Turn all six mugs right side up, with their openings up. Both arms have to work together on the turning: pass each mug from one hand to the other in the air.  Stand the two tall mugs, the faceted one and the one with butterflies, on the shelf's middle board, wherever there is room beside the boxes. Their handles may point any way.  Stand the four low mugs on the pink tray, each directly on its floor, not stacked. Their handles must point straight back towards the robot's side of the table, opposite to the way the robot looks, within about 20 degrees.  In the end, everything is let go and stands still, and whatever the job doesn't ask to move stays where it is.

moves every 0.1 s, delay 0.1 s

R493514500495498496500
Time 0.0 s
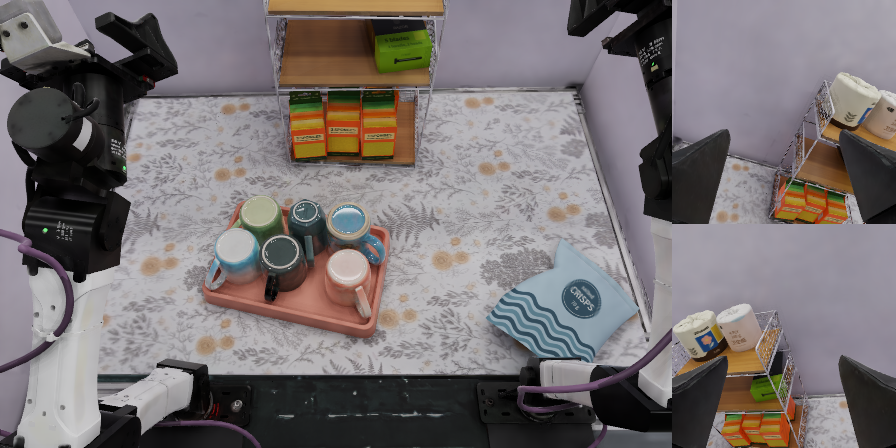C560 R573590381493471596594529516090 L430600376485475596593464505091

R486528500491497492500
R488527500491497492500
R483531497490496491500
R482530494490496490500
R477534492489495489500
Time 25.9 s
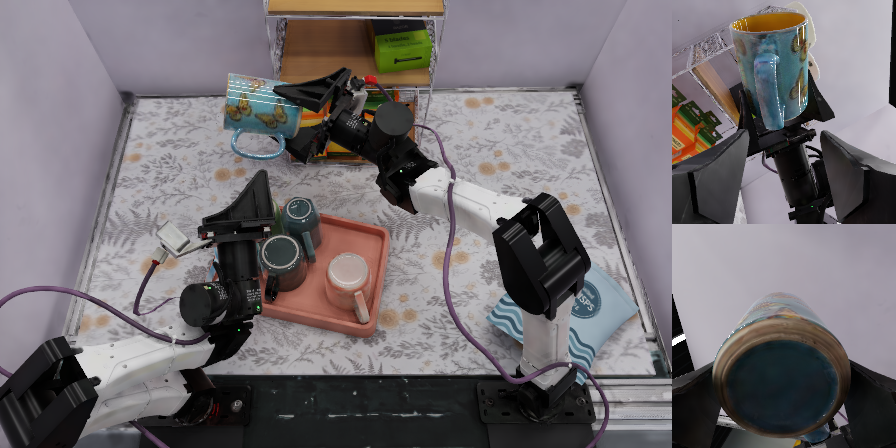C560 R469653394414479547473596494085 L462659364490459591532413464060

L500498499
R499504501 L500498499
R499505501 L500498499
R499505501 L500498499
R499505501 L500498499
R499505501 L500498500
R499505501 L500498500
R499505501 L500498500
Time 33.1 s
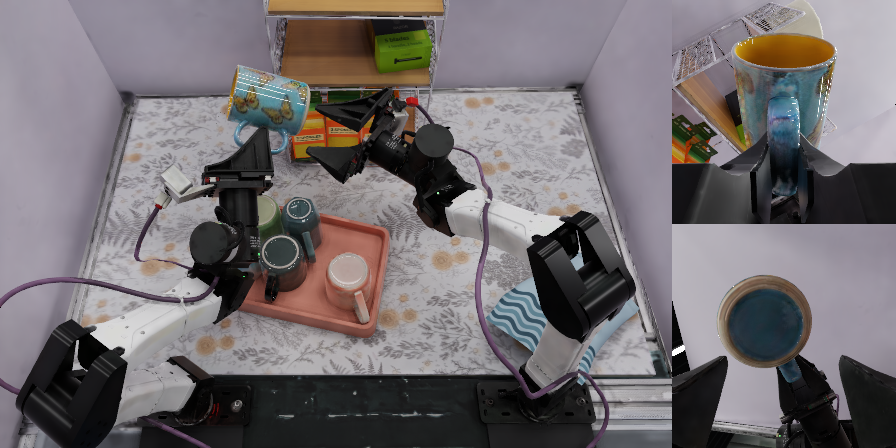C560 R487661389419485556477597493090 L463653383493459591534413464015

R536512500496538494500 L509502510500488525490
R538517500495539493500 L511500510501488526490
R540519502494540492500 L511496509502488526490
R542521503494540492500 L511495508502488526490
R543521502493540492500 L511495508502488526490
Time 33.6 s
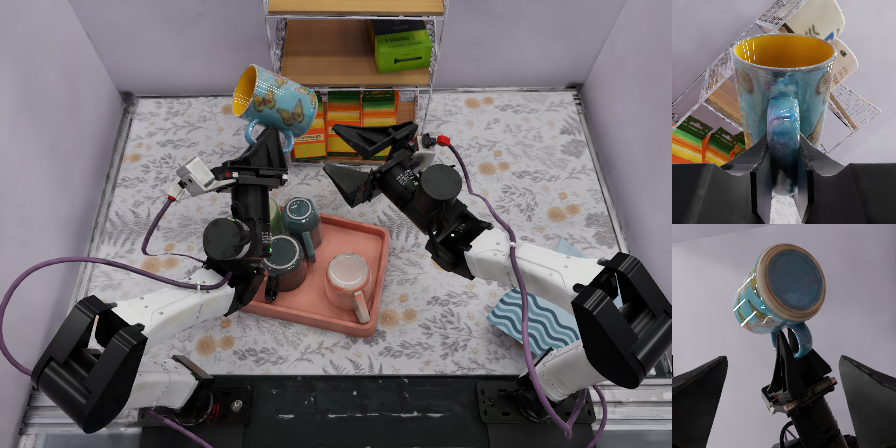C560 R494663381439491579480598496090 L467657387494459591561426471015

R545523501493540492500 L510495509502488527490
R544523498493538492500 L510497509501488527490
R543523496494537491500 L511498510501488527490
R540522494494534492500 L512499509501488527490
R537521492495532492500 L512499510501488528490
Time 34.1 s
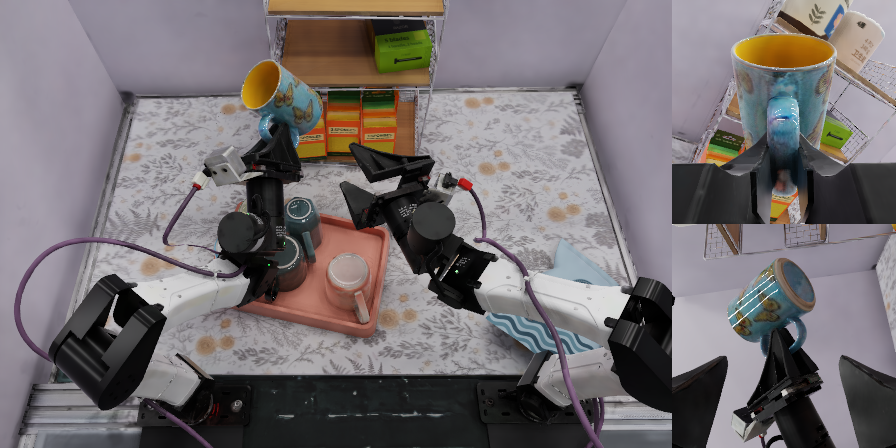C560 R501667374465498594483599496090 L471659390496457590583449480015

R533518498495526493500 L512499510501488528490
R530515504496521494500 L511499510500488528490
R527512509497517495500 L512499509501489526490
R523510508498514496500 L511499508500490524490
R519509507498511496500 L510499506500492520490
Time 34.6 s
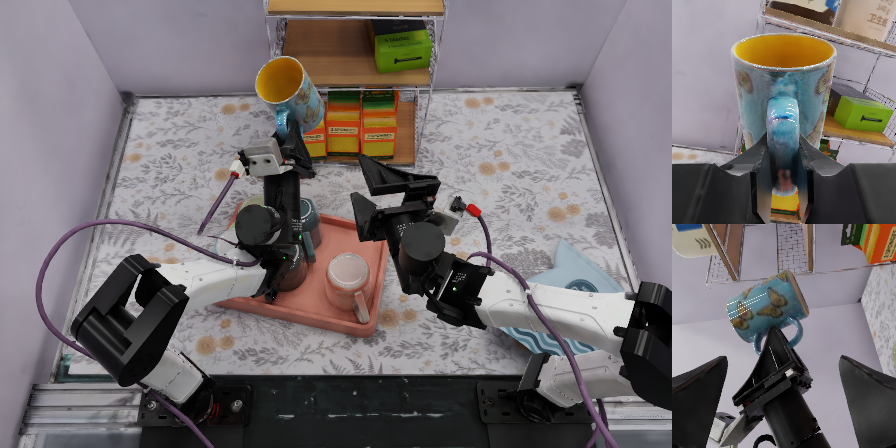C560 R505670372481501598486599496090 L475661394498457590597476491015

R517509506498510496500 L509498506500493517490
R515508505498508497500 L509498505501495515490
R512506504499507498500 L510499506500495514490
R509504503499505499500 L511500506500496514490
R505502502 L510498504500497511490
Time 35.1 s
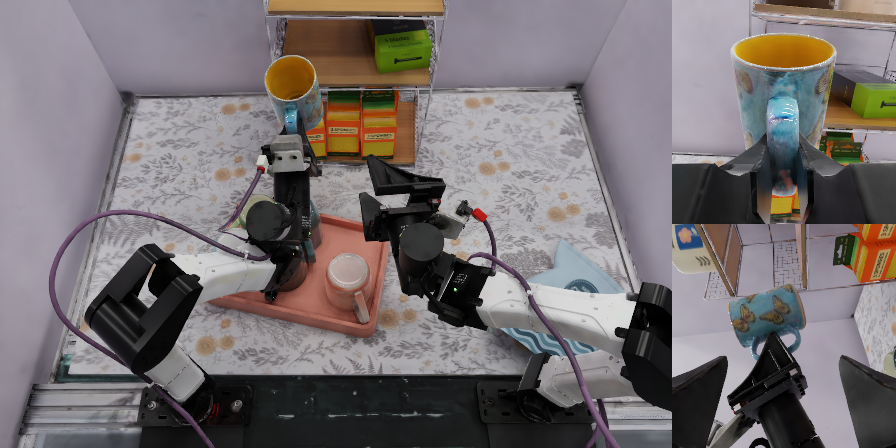C560 R509671372488503599489599496090 L477663396499458591600493498015

R502501501 L508497502501498508490
L506496501501499506490
L505495501501500505490
R498499500 L505496501501500504490
L505496501500500504490
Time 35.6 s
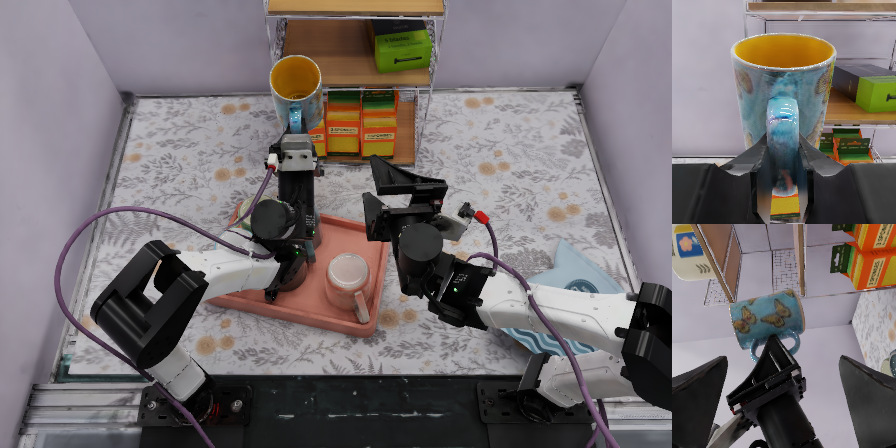C560 R510672373490503599490599496090 L478663397499458591600498500015

L505496501500500503490
L505498501
L504502501
L503504501
L502505501
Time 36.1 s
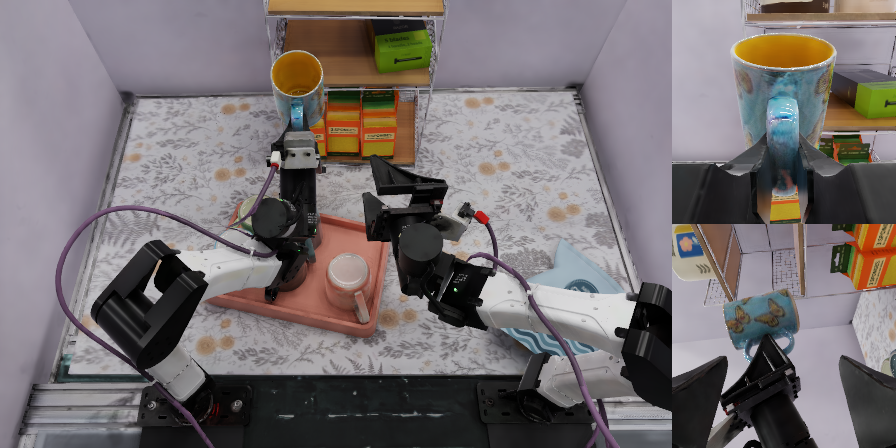C560 R510672373491503599489599496090 L479661397499456590600500500015

L502504501
L502504501
L501503500
hold
hold
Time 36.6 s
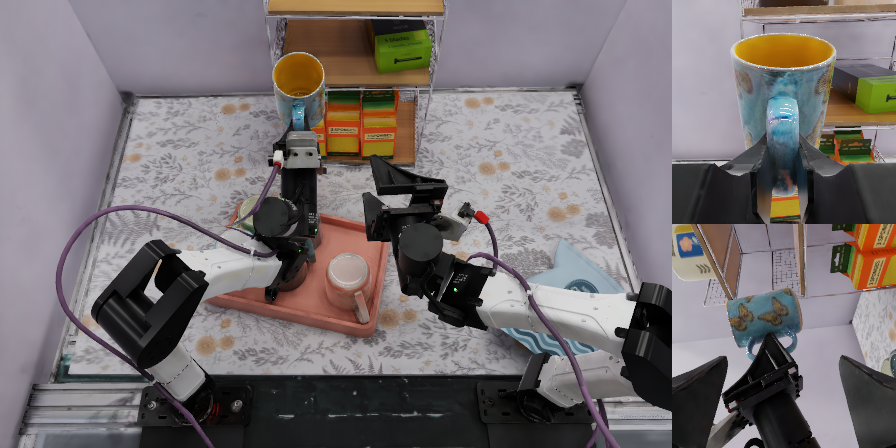C560 R510672373490503599489599496090 L479662397500457591600501501015

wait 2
L504498510502503498490
L508497521502504497490
L508495531503504495490
L504492536504502494490
L498494530504501494490
L495498523504500495490
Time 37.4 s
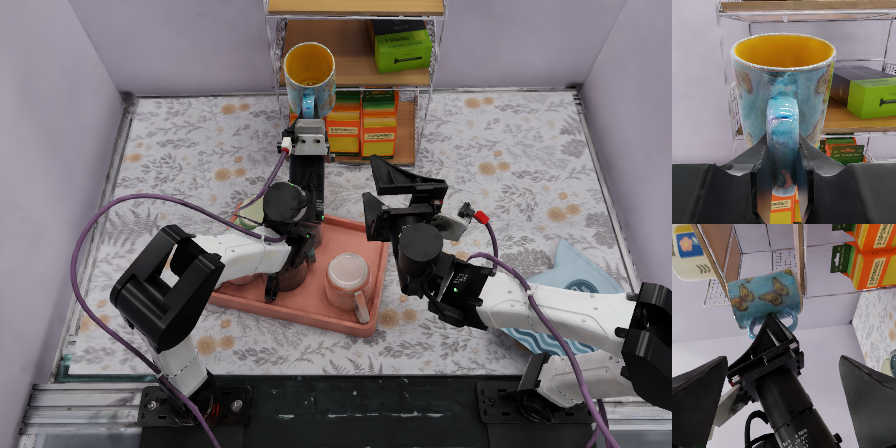C560 R510672373490503599489599496090 L483663405502457590600500497015

L495504519503500496490
L495506518503500497490
L496500528496500497490
L496496538489500498490
R500498500 L495498536486500499490
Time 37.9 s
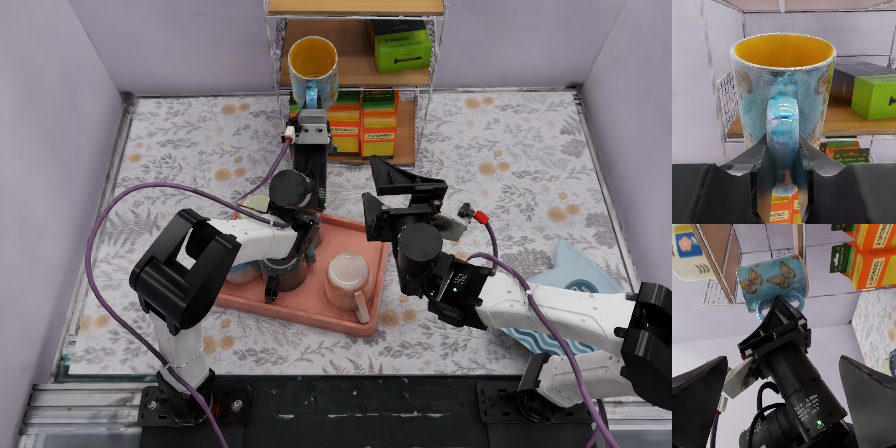C560 R510672373491503599490599496090 L484666414503458591600499496015

L495499539484500500490
L496500541483500500490
L496500535485500500490
L494498538486499500490
L492497539488498499490
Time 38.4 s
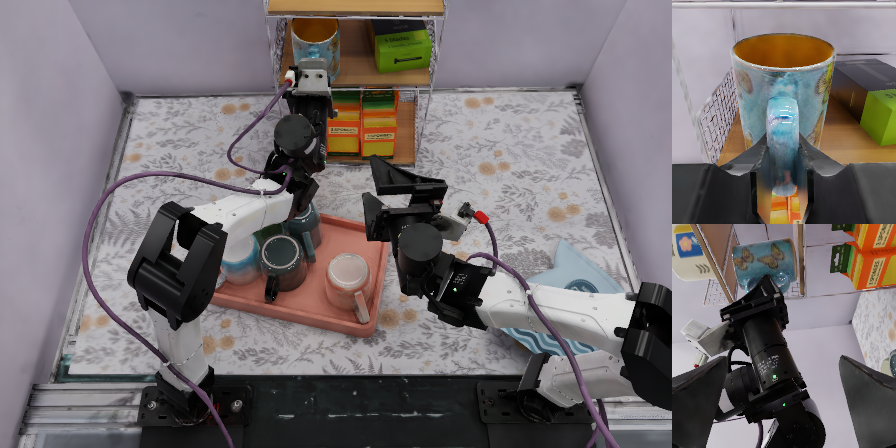C560 R510672373491503599489599496090 L485662427505472596600499495015

L492494537490497499490
L490492537494497498490
L488494533497496497490
L488494525499496497490
L487492523501496496490
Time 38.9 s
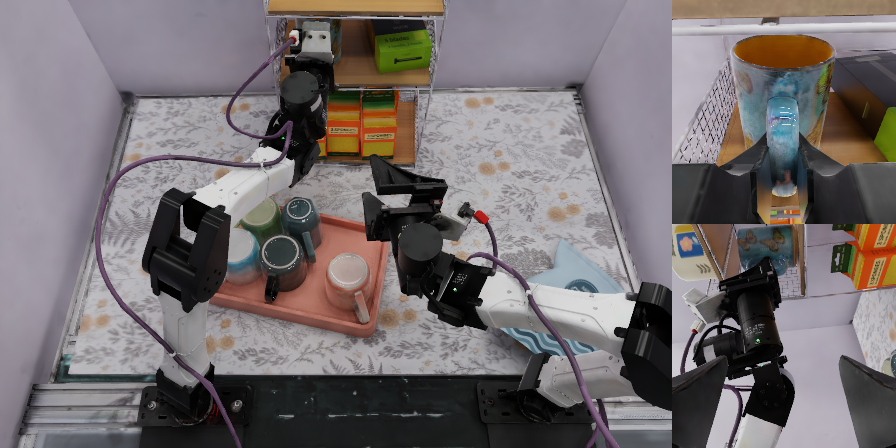C560 R510672373490503599489599496090 L486662441506482598600500494015

L486491519501495497490
L485490520502495497490
L485490518502495496490
L484489514503495496490
L484491509503495496490
